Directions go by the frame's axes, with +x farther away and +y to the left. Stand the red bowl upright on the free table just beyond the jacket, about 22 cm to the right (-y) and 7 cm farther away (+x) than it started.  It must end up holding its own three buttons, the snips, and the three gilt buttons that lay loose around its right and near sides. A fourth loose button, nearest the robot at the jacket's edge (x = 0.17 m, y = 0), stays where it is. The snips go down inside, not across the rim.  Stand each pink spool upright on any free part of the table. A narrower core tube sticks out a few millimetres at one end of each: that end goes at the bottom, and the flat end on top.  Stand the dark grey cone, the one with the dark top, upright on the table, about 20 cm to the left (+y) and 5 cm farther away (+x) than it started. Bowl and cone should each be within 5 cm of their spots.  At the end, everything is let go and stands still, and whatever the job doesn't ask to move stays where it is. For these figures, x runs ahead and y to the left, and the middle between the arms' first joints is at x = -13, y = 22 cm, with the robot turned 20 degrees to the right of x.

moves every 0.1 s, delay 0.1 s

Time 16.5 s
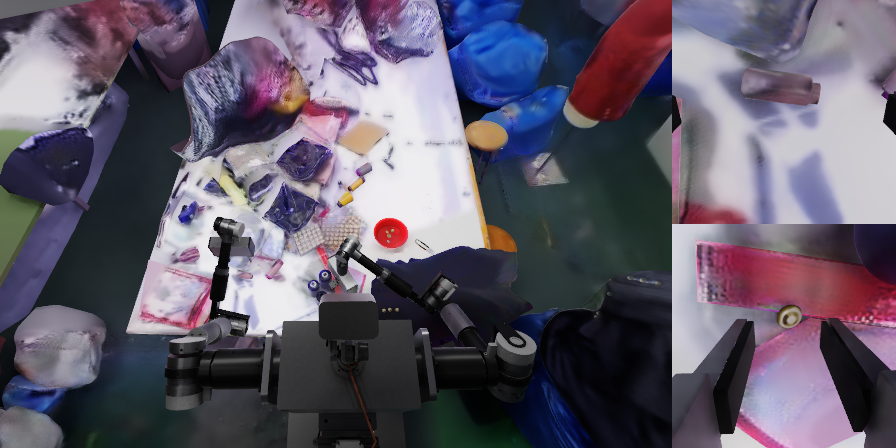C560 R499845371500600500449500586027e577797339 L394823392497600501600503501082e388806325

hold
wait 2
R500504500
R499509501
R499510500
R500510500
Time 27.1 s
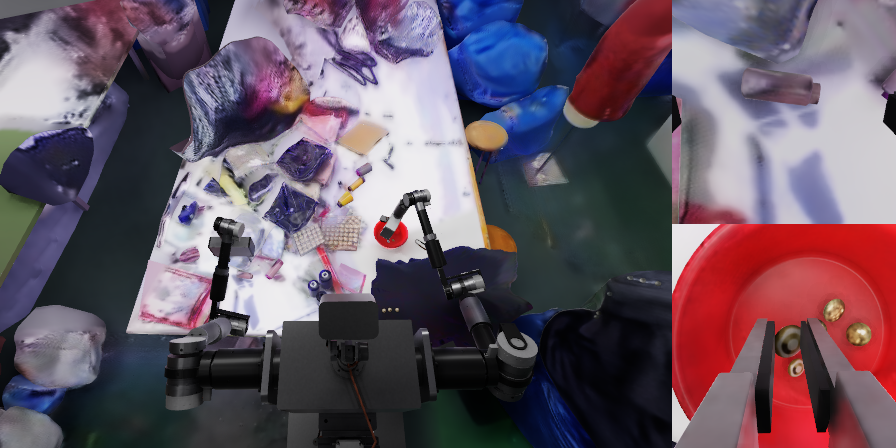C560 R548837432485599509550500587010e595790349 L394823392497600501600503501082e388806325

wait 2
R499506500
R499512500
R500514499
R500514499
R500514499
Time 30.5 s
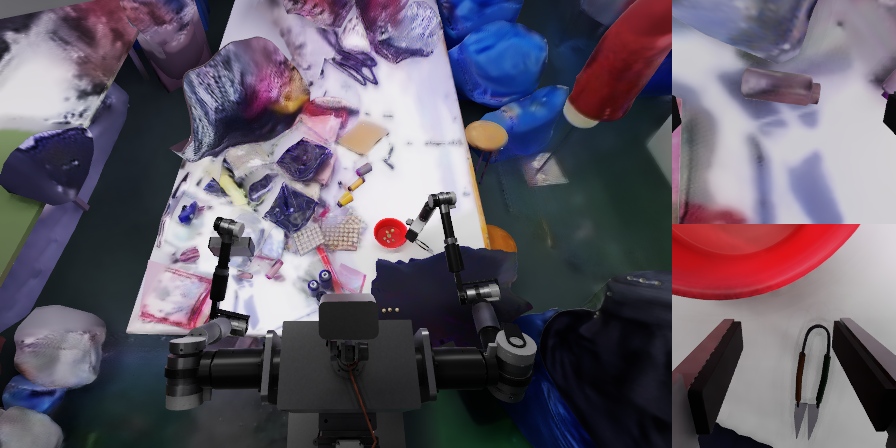C560 R584840425497600502562500578037e609794344 L394823392497600501600503501082e388806325

R512505495
hold
hold
hold
R499505500
R498510499
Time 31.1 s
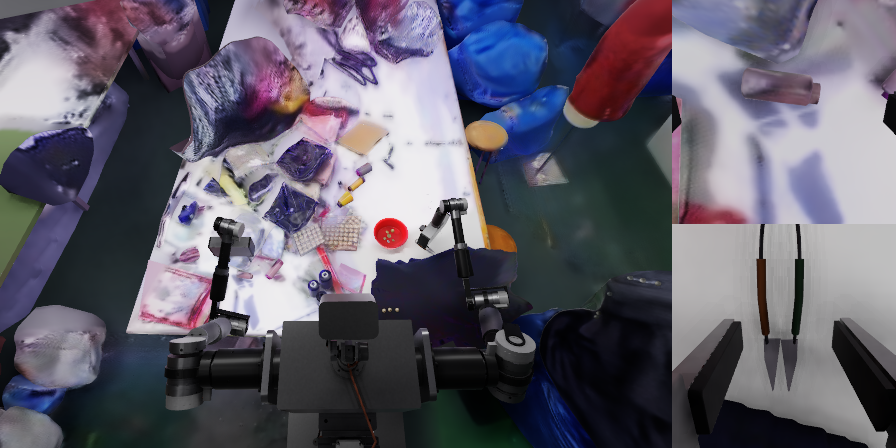C560 R594845422500600500566500575037e615797340 L394823392497600501600503501082e388806325

R498512498
R498512499500501500500
R499511499
R499511499
R500508500
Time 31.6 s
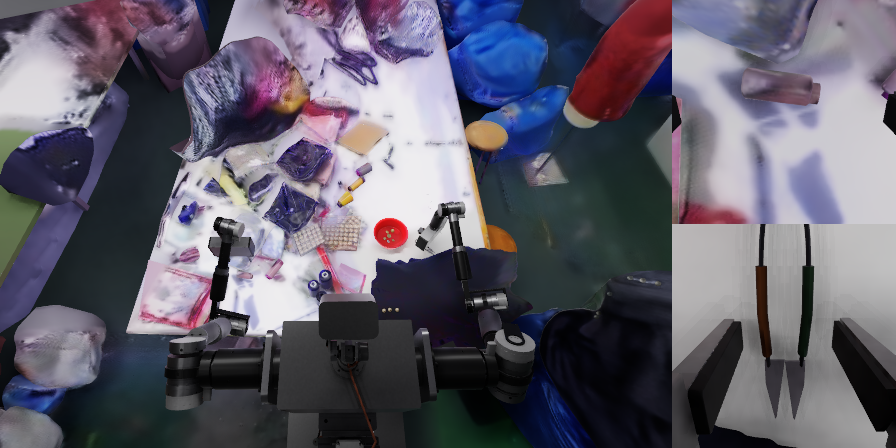C560 R593850422500600500566500575037e614798339 L394823392497600501600503501082e388806325

R500506500
R500503500500500500462
R500501499500500500462
R500500500500500500478
R500500500500500500478
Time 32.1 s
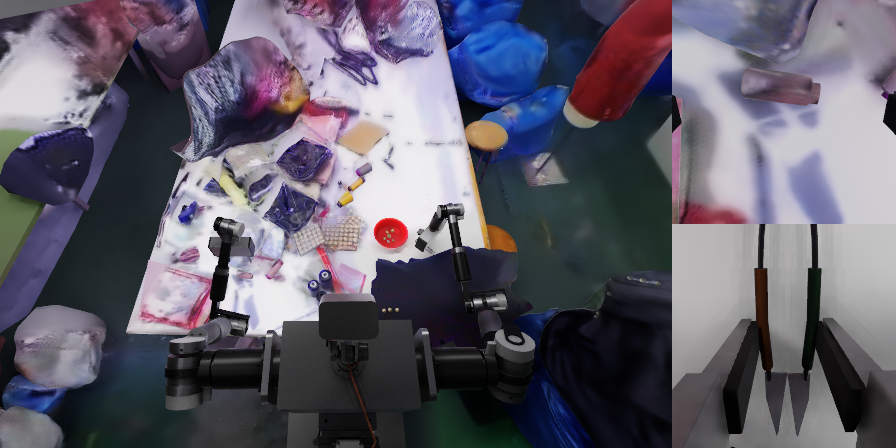C560 R593853422500600500567500575023e614798339 L394823392497600501600503501082e388806325

R500500500500500500478
R498491503
R496482506
R489470514
R484460521
R480457527
R478457530
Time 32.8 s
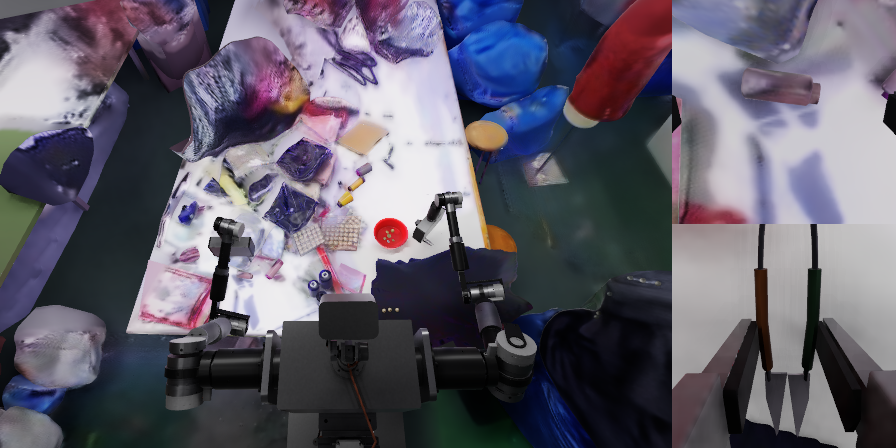C560 R588839428500600500566500575023e610792346 L394823392497600501600503501082e388806325

R486474518
R495493505
hold
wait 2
R469507502500493500490e484497504
R412519503500482500490e455491509
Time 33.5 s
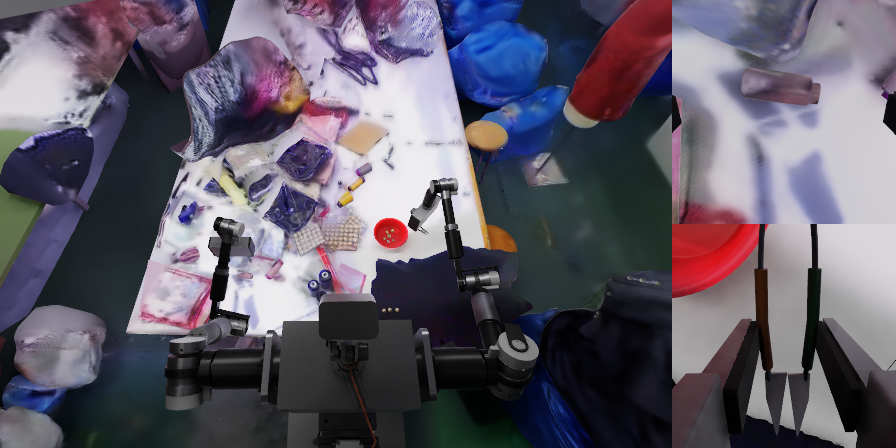C560 R581831434500600500565500576023e604784354 L394823392497600501600503501082e388806325

R402519498500480500490e449489508
R449507497500490500490e473493504
R490501499
hold
hold
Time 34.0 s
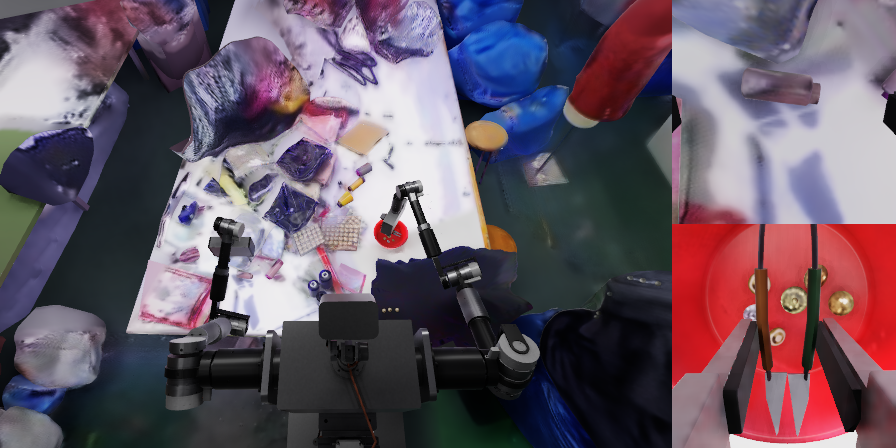C560 R553837434500600500549500587023e591782356 L394823392497600501600503501082e388806325

hold
R500506500
R500512500
R501513500
R501513500
R500514500
R500514499
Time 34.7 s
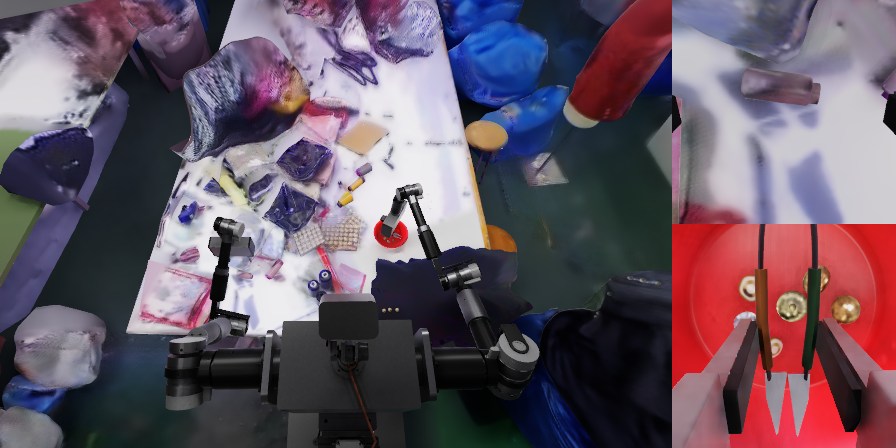C560 R554842434500600500550500587023e590783355 L394823392497600501600503501082e388806325

R500514499
R500514499e492504496
R500509499e492503496
R498506499
R499503500500500500514
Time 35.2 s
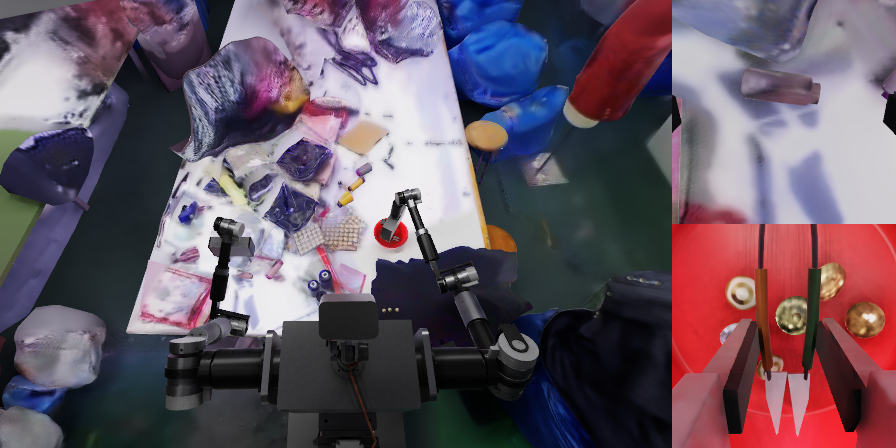C560 R554849434500600500550500587023e589785353 L394823392497600501600503501082e388806325

R500501499500500500512
R500500500
hold
hold
hold
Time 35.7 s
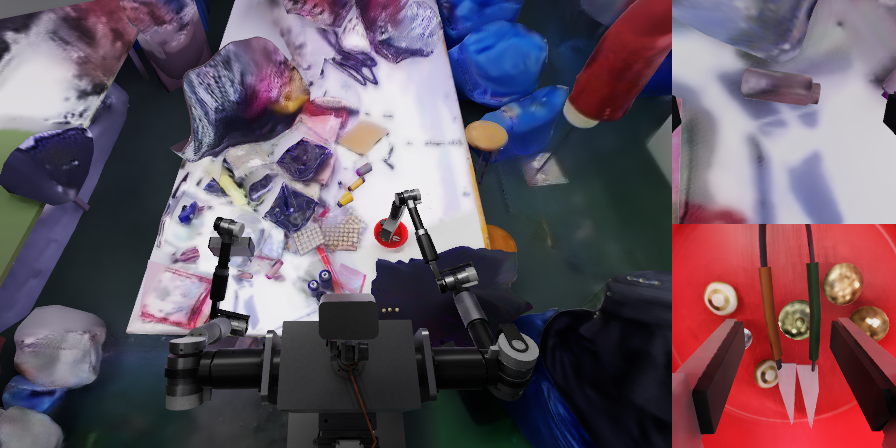C560 R554849434500600500549500587035e588785353 L394823392497600501600503501082e388806325

hold
R499493500
R500486500
R500477501
R500470501
R500467501500500500525
